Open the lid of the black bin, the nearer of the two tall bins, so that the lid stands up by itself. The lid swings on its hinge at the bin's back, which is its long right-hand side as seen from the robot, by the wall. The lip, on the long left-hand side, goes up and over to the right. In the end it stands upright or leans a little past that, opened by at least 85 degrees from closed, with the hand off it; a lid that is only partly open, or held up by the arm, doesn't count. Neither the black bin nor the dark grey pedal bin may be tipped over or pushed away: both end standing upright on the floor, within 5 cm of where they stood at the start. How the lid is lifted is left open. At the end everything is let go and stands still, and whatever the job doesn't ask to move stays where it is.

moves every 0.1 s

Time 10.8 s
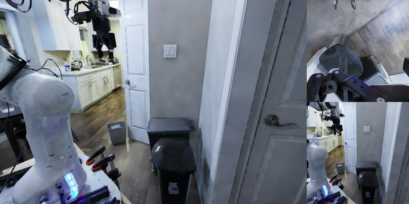C520 R443510425499600502425498566087e391456318

R502510504499496499460
R505519507497492498460
R508532512496487496460
R512541516494484494460
R512537515495486494460
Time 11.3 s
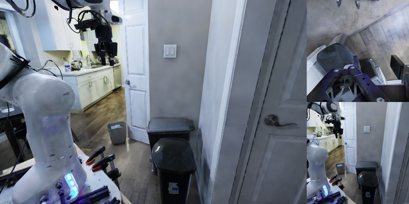C520 R444517428500600499419501559054e393455320

R512538516495484494460
R513539516495483493460
R513537515495483493467
R513540516495482493477
R514541517494482493487
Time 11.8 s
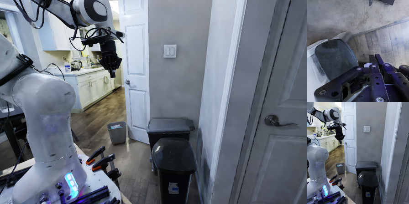C520 R448533433508599492409511539001e398450328

R513539516495483494500
R513541517494482494500
R513542517494481494500
R513539516495482494500
R512541517495482494500
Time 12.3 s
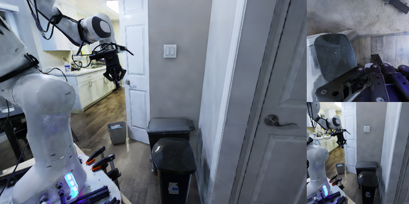C520 R452548439517598487404519518000e404447338

R513542517495481494500
R512539516495482494500
R512541516495482494500
R513542517494482494500
R513540516495483495500
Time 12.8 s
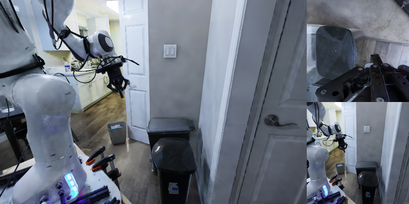C520 R455562443526595485403526497000e409446349

R513542517495482495500
R514543517495482495500
R514540516495483495500
R513542517495483496500
R513543519495483495500
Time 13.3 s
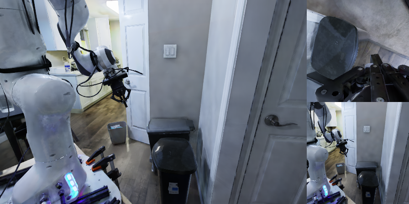C520 R460579447537592484410531471000e418447363

R512540520496484495500
R512541522496484496500
R512543522496484496500
R512540522496485496500
R513543522496485496500
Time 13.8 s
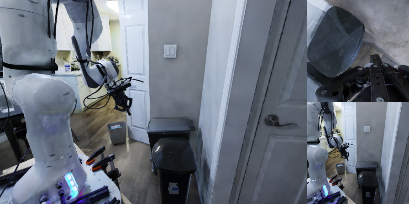C520 R463594451546588486421533449000e428452377

R514545522496485496500
R513542521497486496500
R512545521497485496500
R512546521497484496500
R511543521497485496500
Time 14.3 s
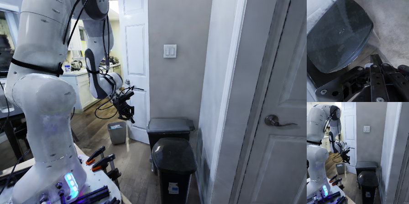C520 R468610455553584490435533431000e436461391

R511544520496485496500
R512546520496484496500
R512543519497485495500
R513545518497484495500
R513546518496484495500
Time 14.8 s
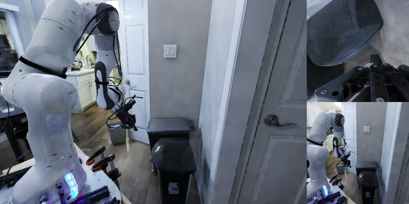C520 R471624458559581496451531418000e441471402

R512543518496485495500
R513544517496485495500
R514545517496484494500
R514542516497484494500
R514544515497484494500
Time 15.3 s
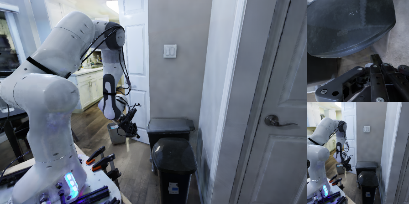C520 R474642462563578504474526407000e444485412

R514546514496483493500
R514543514497485493500
R513541513497486494500
R512536513498487495500
R511530512498488495500
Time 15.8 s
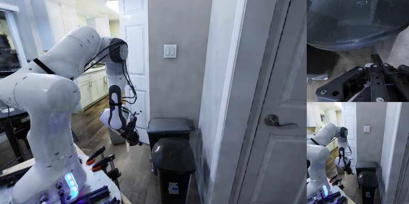C520 R477658463566575511493521402000e445498419

R511525511499490495500
R509518510499493496500
R507514510500494497500
R507511509500494497500
R507509509500494497500
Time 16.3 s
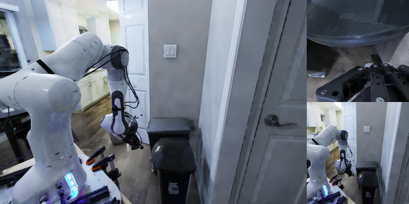C520 R479665464566573515502518402000e445505421

R507508507500495497500
R507508507500495497500
R506509507500495497500
R506507507500495497500
R505504507500497498500
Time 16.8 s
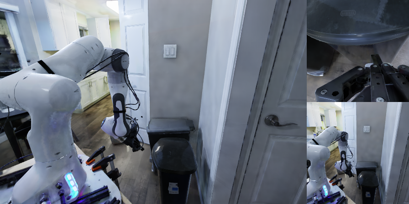C520 R480668464567572517507517402000e445508422

R505502507500498498500
R505499507
R505498506
R504498505
R503499504
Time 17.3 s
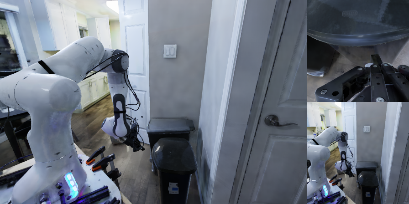C520 R481668465567572518508517402000e444509423

R502500503
hold
hold
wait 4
R503510499
R506520499
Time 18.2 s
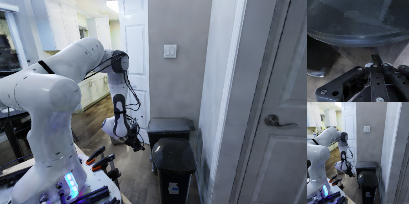C520 R481669466568571518509517402000e444511423

R510534498500500499500
R513544498
R511540499
R513543501502501499500
R516544503502501498500
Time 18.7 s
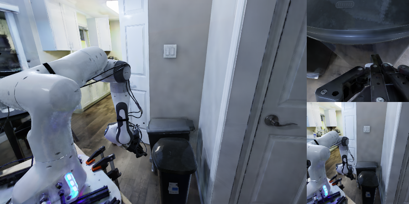C520 R485680465569570518511515402000e445521424

R515538503
R517537504
R518536505502501499500
R519532505
R520529504
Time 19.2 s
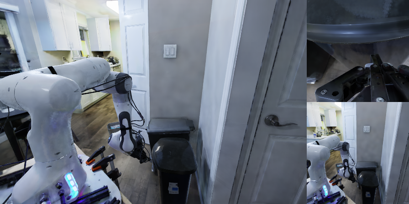C520 R492693465572567520512516402000e447536423

R519522503
R518516503
R516507503
R513500503500501503500
R508493502499501503500
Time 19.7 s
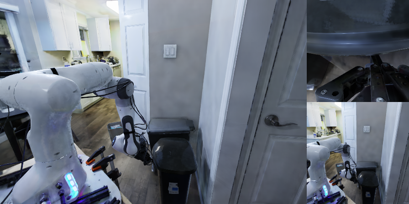C520 R498696466573565520512517402000e449541422

R503488501499501503500
R499482499499501504500
R497476498499501504500
R497467496499501504500
R498460494499501504500
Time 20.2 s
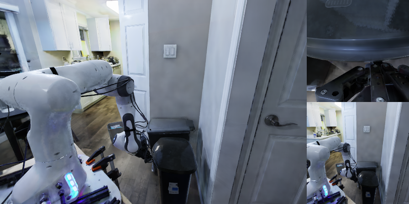C520 R499692468573566520512517402000e449537422

R502449494499501503500
R505440494499501503500
R511429494499501503500
R516422493499501503500
R523418491499501503500
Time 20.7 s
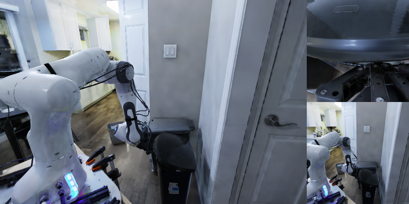C520 R503677470573566521512518402000e450523423

R527416489498501503500
R533419487498501503500
R538422486499501503500
R543427486499501503500
R546432485499501503500
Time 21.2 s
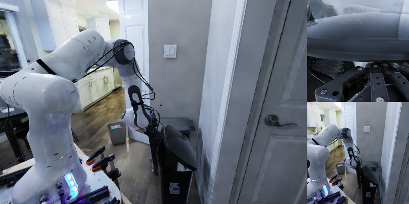C520 R519648471573566520512517402000e453501416

R549438485499501503500
R551444486499501503500
R553450486499501503500
R556454489499501503500
R553463492500501503500
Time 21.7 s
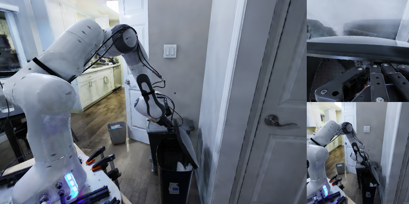C520 R541628468573565520512516402000e459491408

R548472494500501504500
R539481495500501504500
R537486497501501504500
R538488500501501503500
R530493501501501503500
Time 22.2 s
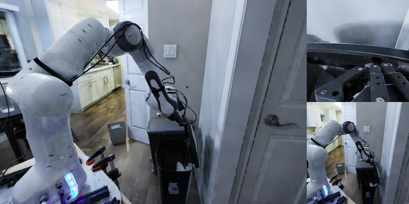C520 R558620465573566519511515402000e465490403

R532497502501501504500
R534499502501500504500
R537501502501500504500
R540502502502500504500
R538504502502500504500
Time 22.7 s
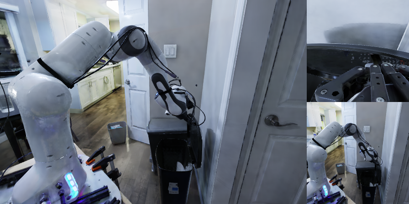C520 R571618464573566518511515402000e470495402

R536505503502500503500
R515504505502500503500
R496502507502499503500
R474496509502499503540
R460489509502500503540
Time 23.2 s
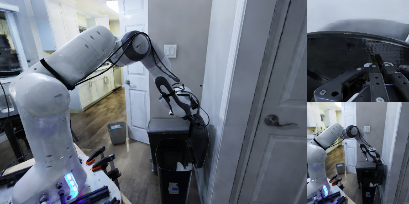C520 R575619465572567518512514402008e472498401

R463489505502500503540
R457477500502501502540
R453467496502502502540
R450461493502503501540
R449458493502503501540
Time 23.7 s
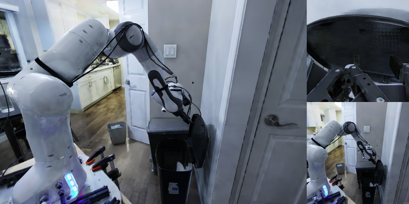C520 R562613469571567520513515402056e466490402

R460467491502503501536
R472478488501503501527
R483487486501504502517
R489493487501504502508
R492494489501504502500
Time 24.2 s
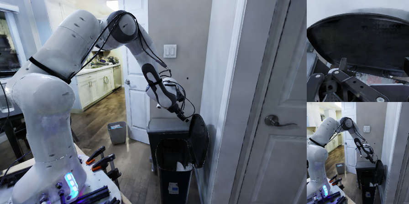C520 R555608469571567520513515402088e461483401

R493494491502503502500
R494494494502503501500
R496494496
R497496499
hold
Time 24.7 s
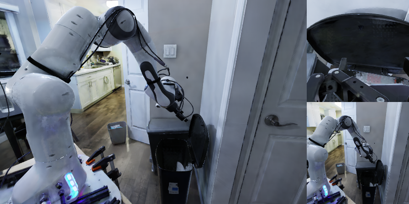C520 R553606467571567519510517402088e460480399

hold
R501502500
R502502501
R502502501
R501502502
R501502502
R501502502
R501502502
R501502501
R501502501
R501502501
R501502501
R501502501
R501501502
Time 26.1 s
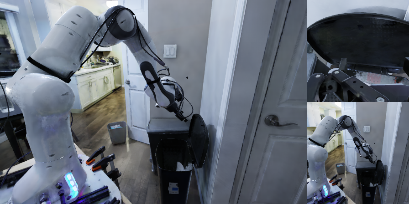C520 R553606466571568519510517402088e460480399

R502501502
R502500502
R502500502
hold
hold
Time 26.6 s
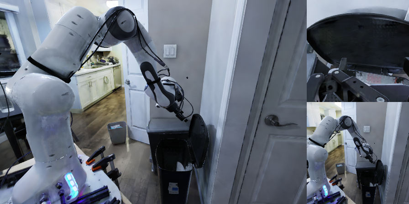C520 R553606467571567519510517402088e460480399

hold
hold
hold
hold
hold
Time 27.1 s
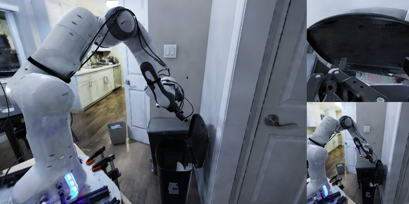C520 R554606467571567519510517402088e460480399

hold
hold
hold
hold
hold
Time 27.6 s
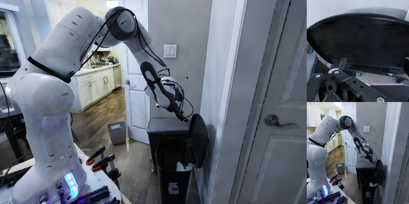C520 R554606467571567519510517402088e460480399

hold
hold
hold
hold
hold
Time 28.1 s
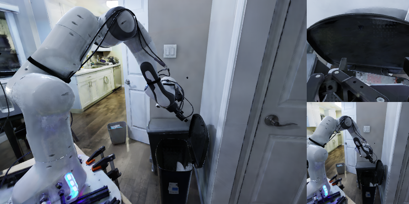C520 R554606467571567519510517402088e460480399

done
